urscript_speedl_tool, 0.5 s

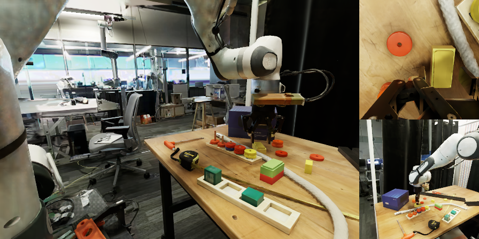R 286 222 611, -1 100 -1, -99 -1 15, 48. Camera 261, -1 21 98, 100 3 0

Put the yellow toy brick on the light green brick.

speedl(in_tool([-0.007, 0.001, 0.001, 0.00, 0.00, 0.00]), a=5)
rq_move(106)
